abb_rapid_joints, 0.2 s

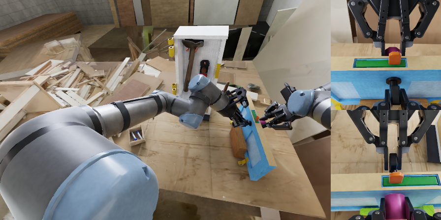R joints -94 -96 -108 -69 128 -96, 491 -304 204, -1 62 -79, 100 1 0, 30. L joints -112 -111 -100 -37 49 58, 490 -231 203, 0 -72 -70, -100 -1 1, 18. Camera 73 6 734, 65 19 -74, 17 -98 -10
T_ROB_R: MoveAbsJ [-93.6,-96.3,-108.3,-68.9,128.1,-96.0], vmax, fine, tool0;
T_ROB_R: g_MoveTo 29.5;
T_ROB_L: MoveAbsJ [-112.2,-111.4,-100.0,-37.2,48.5,58.3], vmax, fine, tool0;
T_ROB_L: g_MoveTo 18.0;

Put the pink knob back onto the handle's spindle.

T_ROB_R: MoveAbsJ [-94.3,-96.1,-107.3,-70.6,128.1,-96.9], vmax, fine, tool0;
T_ROB_R: g_MoveTo 44.8;
T_ROB_L: MoveAbsJ [-111.5,-110.1,-100.3,-38.8,48.3,59.2], vmax, fine, tool0;
T_ROB_L: g_MoveTo 35.5;
